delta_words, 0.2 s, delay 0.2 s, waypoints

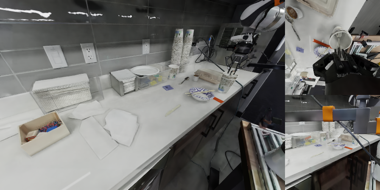R 576 243 656, -24 94 -26, 81 4 -59, 27. Camera 402, 0 54 84, 100 -1 0

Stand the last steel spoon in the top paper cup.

R up 30 tipaway 0 close 1
